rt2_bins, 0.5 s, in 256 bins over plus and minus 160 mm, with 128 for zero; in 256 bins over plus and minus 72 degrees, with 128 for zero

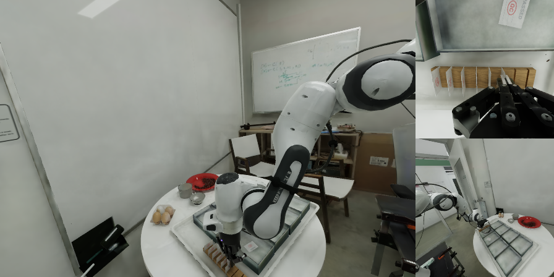R 632 158 42, 2 1 -100, -96 29 -2, 2. Camera 400 572 628, 55 -80 -24, -83 -55 -9

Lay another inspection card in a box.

0 131 129 172 128 128 128 255
